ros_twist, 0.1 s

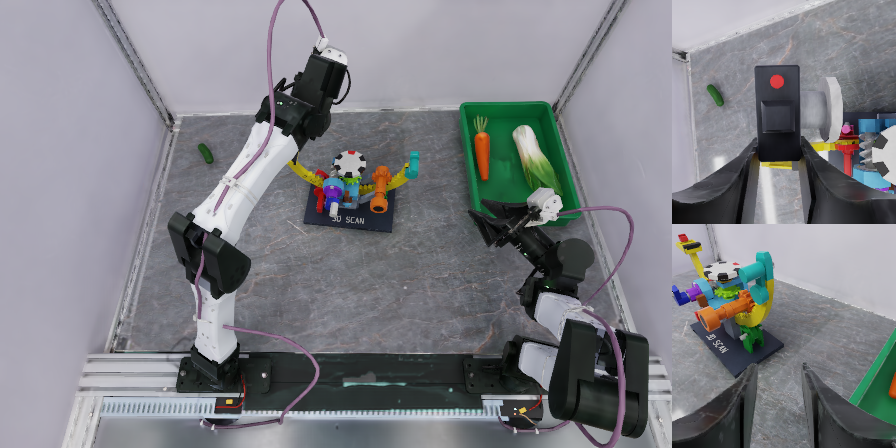R 295 -234 202, 75 64 15, 65 -76 0, 33. L 466 127 294, 81 15 -57, -11 -91 -39, 28. Camera -149 24 948, 48 4 -88, 1 -100 -4

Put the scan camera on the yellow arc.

right_twist: {linear: {x: 0.000, y: 0.000, z: 0.000}, angular: {x: 0.00, y: 0.00, z: 0.00}}
right_gripper: {position: 0.033}
left_twist: {linear: {x: -0.061, y: 0.017, z: -0.074}, angular: {x: 0.23, y: 0.36, z: 0.06}}
left_gripper: {position: 0.012}
